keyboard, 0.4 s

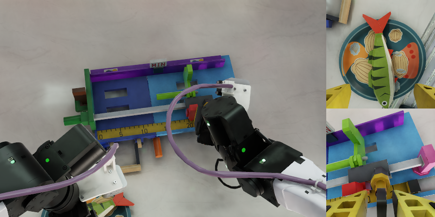R 129 747 323, -13 68 72, 98 19 -1, 25. L -117 736 137, 19 98 3, 44 -6 -90, 65. Camera 859, 4 91 41, 100 -4 0

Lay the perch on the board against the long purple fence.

R> x1 L> a9 f6 s11 q1
